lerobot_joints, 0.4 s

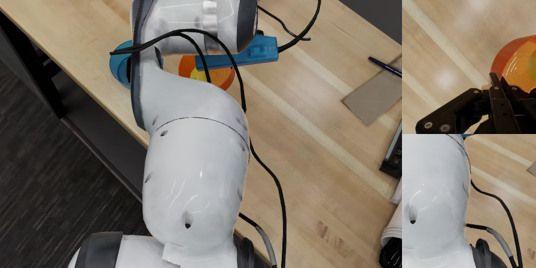R joints 19 33 13 -77 -16 112 -7, 658 316 142, 9 -10 -99, -65 74 -14, 4. Camera 204 39 1002, 31 25 -92, 62 -78 0
{"j1.pos": 18.5, "j2.pos": 33.4, "j3.pos": 12.8, "j4.pos": -77.2, "j5.pos": -15.8, "j6.pos": 112.3, "j7.pos": -6.7, "grip.pos": 4}

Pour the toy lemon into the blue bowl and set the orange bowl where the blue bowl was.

{"j1.pos": 39.5, "j2.pos": 43.8, "j3.pos": 5.3, "j4.pos": -62.6, "j5.pos": -41.4, "j6.pos": 110.7, "j7.pos": 1.5, "grip.pos": 0}
